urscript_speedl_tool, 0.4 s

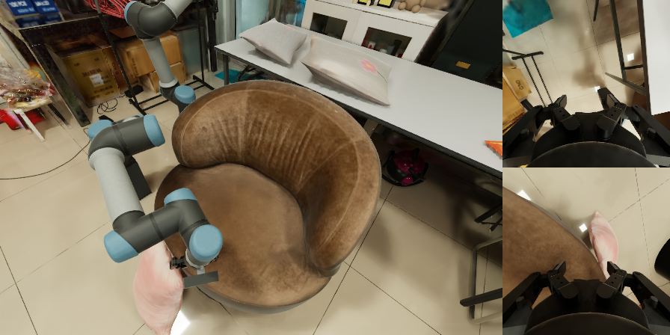R -150 771 246, -27 95 13, -93 -23 -27, 85. L -222 388 1577, -1 100 0, 54 1 -84, 85. Camera 1229, 5 74 67, 100 -6 0

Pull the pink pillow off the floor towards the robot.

speedl(in_tool([0.057, 0.055, 0.055, -0.07, -0.05, 0.02]), a=5) # right
rq_move(1) # right
speedl(in_tool([0.000, 0.000, 0.000, 0.00, 0.00, 0.00]), a=5) # left
rq_move(0) # left
